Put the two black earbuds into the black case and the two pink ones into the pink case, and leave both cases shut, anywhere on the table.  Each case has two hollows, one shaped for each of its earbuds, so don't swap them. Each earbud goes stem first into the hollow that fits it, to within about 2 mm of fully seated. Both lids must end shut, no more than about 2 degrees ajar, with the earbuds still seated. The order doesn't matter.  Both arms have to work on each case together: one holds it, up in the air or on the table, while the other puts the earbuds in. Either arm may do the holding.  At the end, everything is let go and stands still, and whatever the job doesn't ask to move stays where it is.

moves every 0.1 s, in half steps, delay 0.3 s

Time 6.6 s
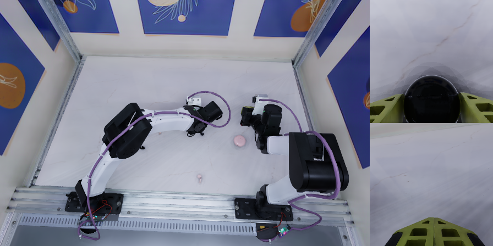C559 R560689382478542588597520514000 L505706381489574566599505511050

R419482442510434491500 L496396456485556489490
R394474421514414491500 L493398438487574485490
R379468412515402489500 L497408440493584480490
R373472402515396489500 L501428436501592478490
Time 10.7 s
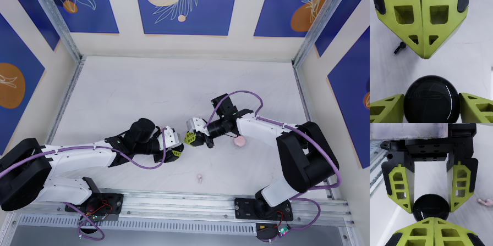C559 R496680336413544480476495597000 L492688335577558525526507404050

R491518514504506496500
R501516516504506496500
R505514514504506496500
R511514513504506496500
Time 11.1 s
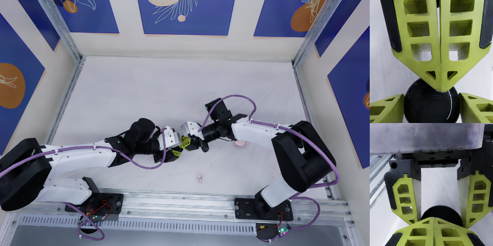C559 R492682333413543478474497597000 L492688335577559525526508404050

R513514515506506496500
R515518515506504496500
R517522515504504496500
R515520513504504496500
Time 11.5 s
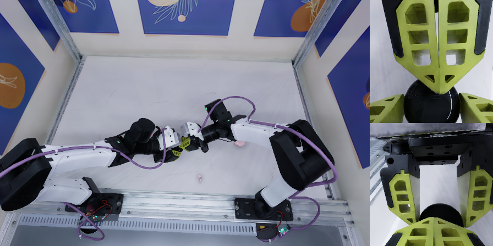C559 R492684333413543478474498597000 L492688335577559525526508404050

R513520511504504496500
R512522509506502496500 L504496500
R509518510506502498500 L504494500
R509516510504502496500 L504494500
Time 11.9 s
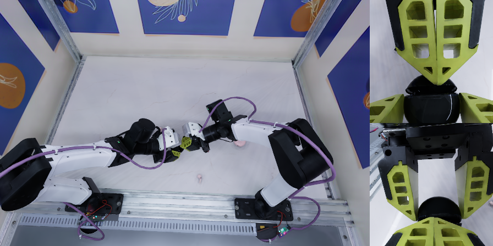C559 R493685333413543479475498597000 L491689335576560526527507404050

R507512510504502496500 L506492502
R507510510506502498500 L506490502
R507508510506502498500 L506490502
R507508510504502496500 L506490504
